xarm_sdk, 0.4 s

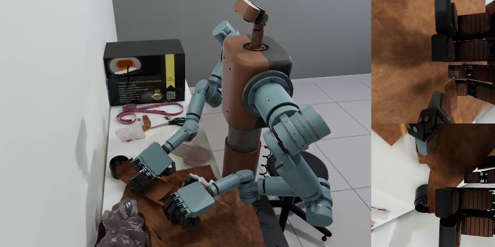R 429 112 75, 29 -53 -80, -91 -40 -7, 75, tips -68 -64 113, -104 -169 115, -64 -151 116, -14 -82 62, 5 -92 53. L 319 315 82, 10 -12 -99, 70 71 -2, 13, tips -70 84 98, -69 108 104, -45 112 101, -12 83 61, 8 92 53. Camera 356 1006 943, -8 -82 -56, -99 10 0
right.set_servo_cartesian([429.4, 112.3, 74.6, -175.1, -36.9, -69.3])
right.set_gripper_position(437)
right.move_thumb(-67.6, -64.1, 113.0)
right.move_index(-103.5, -169.0, 114.9)
right.move_middle(-64.0, -150.7, 116.0)
right.move_ring(-14.1, -81.8, 62.1)
right.move_little(5.4, -92.1, 53.5)
left.set_servo_cartesian([318.6, 315.3, 82.3, -179.1, 9.0, 135.6])
left.set_gripper_position(74)
left.move_thumb(-70.2, 84.0, 98.1)
left.move_index(-69.3, 107.6, 104.2)
left.move_middle(-44.7, 112.4, 100.8)
left.move_ring(-12.1, 82.6, 61.5)
left.move_little(8.2, 91.9, 53.0)

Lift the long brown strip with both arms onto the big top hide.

right.set_servo_cartesian([439.0, 120.7, 50.7, -173.9, -38.8, -68.6])
right.set_gripper_position(403)
right.move_thumb(-68.7, -65.1, 112.8)
right.move_index(-102.3, -166.8, 115.6)
right.move_middle(-63.9, -150.5, 116.0)
right.move_ring(-14.1, -81.6, 61.6)
right.move_little(5.4, -91.8, 52.8)
left.set_servo_cartesian([321.8, 323.2, 54.2, -179.2, 8.8, 136.4])
left.set_gripper_position(68)
left.move_thumb(-70.0, 83.9, 98.0)
left.move_middle(-44.6, 112.3, 100.7)
left.move_ring(-12.1, 82.4, 61.1)
left.move_little(8.2, 91.9, 52.9)
